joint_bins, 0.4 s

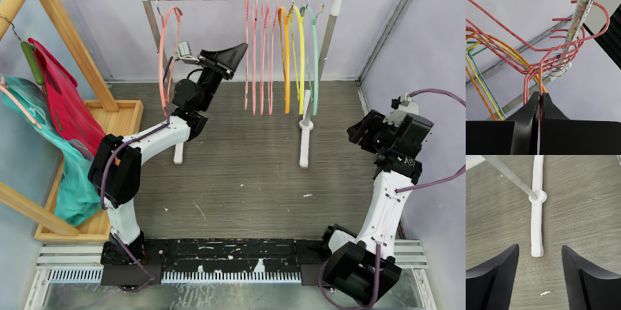R joints -31 55 55 -31 -28 7, 291 -377 258, 88 2 -47, -16 -93 -34, 49. L joints -35 107 80 60 -2 -71, 445 -36 438, 72 -46 53, -58 2 81, 3. Camera -169 -21 941, 49 1 -87, 0 -100 -1

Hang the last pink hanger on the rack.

128 128 128 128 128 128 147 128 129 125 132 129 128 0
